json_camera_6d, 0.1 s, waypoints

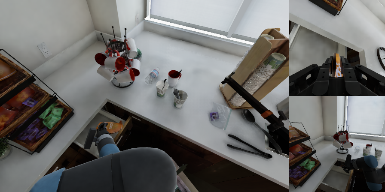R -257 190 764, -45 -15 88, 33 -94 1, 15. Camera 817, 0 -60 -80
{"arm": {"position": [-0.257, 0.190, 0.764], "rotation": [-0.830, -0.293, -0.474, 0.330, -0.944, 0.005], "gripper": 0.015}}

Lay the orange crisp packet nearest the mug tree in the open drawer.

{"arm": {"position": [-0.302, 0.215, 0.846], "rotation": [-0.830, -0.295, -0.474, 0.332, -0.943, 0.007], "gripper": 0.000}}
